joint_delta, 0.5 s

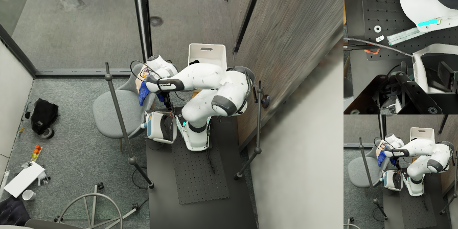R joints 38 -39 14 -169 15 106 -53, 168 -96 321, -21 35 -92, 0 94 35, 45. Camera 224 604 1586, -4 -45 -89, -100 10 0

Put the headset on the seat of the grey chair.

R487484520495519501493499
